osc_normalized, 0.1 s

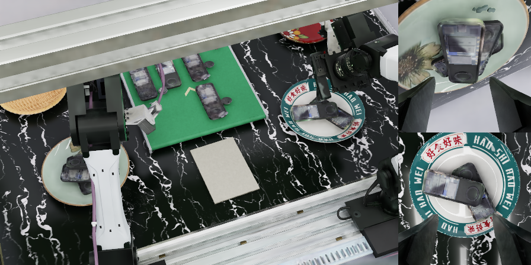R 267 -277 118, 56 0 -83, 1 -100 1, 64. L 329 286 67, -32 17 -93, -92 18 35, 68. Camera -522 323 1198, 57 -20 -80, -33 -94 0

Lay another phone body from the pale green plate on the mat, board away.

[0.000, 0.000, 0.000, 0.000, 0.000, 0.000, -0.48, -0.010, 0.002, -0.015, 0.000, 0.000, 0.000, -0.58]
